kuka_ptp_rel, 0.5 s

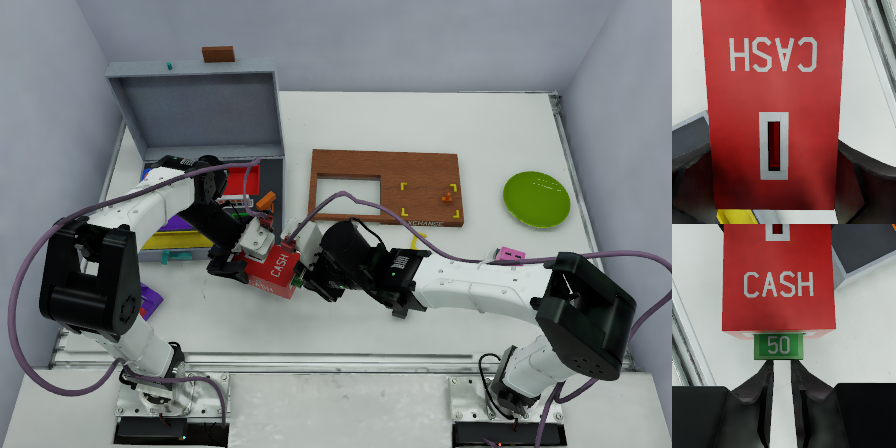R joints 62 88 50 -1 -4 -3, 187 58 133, 31 71 -63, 92 -40 0, 12. L joints -12 93 62 -67 43 103, 228 166 118, -25 -64 -73, -93 37 0, 72. Camera -166 6 976, 49 0 -87, 1 -100 0

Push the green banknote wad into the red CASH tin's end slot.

R: PTP_REL {A1 -0.18, A2 0.20, A3 0.50, A4 -0.63, A5 -0.38, A6 -0.15}
R: GRIP(12.4)
L: PTP_REL {A1 0.42, A2 0.12, A3 0.19, A4 -0.41, A5 -0.05, A6 0.51}
L: GRIP(58.7)
